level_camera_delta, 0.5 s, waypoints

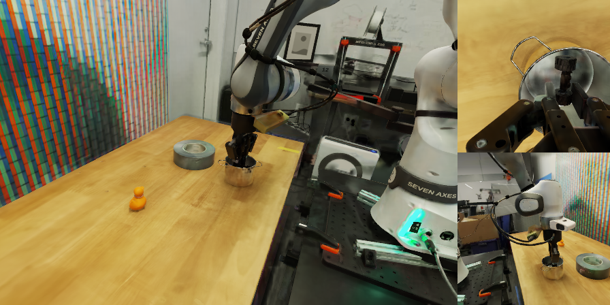R 72 382 720, 1 100 0, -59 0 -80, 20. Camera 435, 5 43 90, 99 -10 0

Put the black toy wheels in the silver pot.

R499514504500501502513
